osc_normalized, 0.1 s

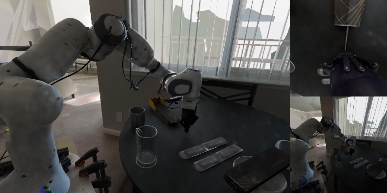R 683 18 25, 0 1 -100, 99 -15 0, 0. Camera 52 -504 562, 51 76 -39, 83 -56 1

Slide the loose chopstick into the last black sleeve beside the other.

[0.002, 0.016, 0.000, 0.000, 0.000, 0.000, 1.00]
